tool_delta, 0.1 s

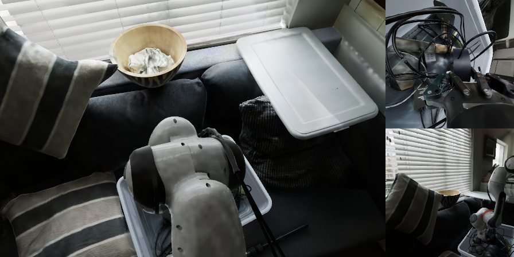R 12 1046 335, 70 72 -1, 67 -66 -34, 50. Camera 1179, 0 85 53, 100 0 0

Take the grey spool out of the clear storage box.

R526590449518483501460
